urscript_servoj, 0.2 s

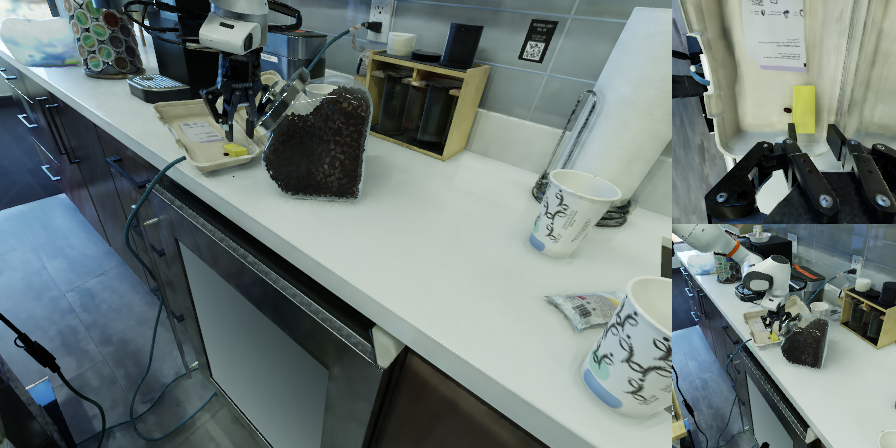R joints -19 16 4 -117 11 133 77, 570 -122 62, 1 16 -99, 99 -16 -2, 40. Camera 204 -677 303, 65 51 -57, 66 -75 8
servoj([-0.3304, 0.2853, 0.0706, -2.0502, 0.1922, 2.3142, 1.3409])
rq_move(140)

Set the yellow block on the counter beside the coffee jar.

servoj([-0.3284, 0.2899, 0.0705, -2.0507, 0.1766, 2.3293, 1.3414])
rq_move(141)
